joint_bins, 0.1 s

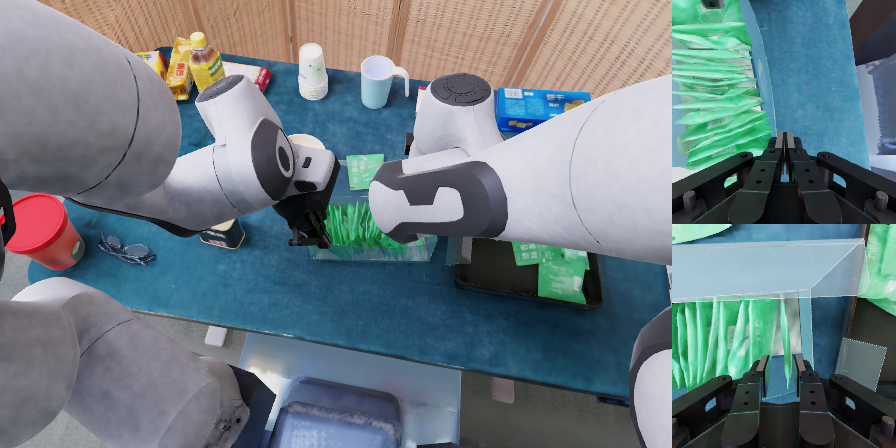R joints 20 2 9 -146 -4 147 -26, 396 -37 115, 0 -3 -100, 22 -98 3, 22. L joints -13 -15 1 -166 -44 143 65, 309 124 117, -8 -42 -91, -99 -6 12, 2. Camera -4 -3 810, 45 15 -88, 31 -95 0

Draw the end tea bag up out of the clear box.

128 129 128 128 128 129 128 67 128 128 128 128 128 128 128 0
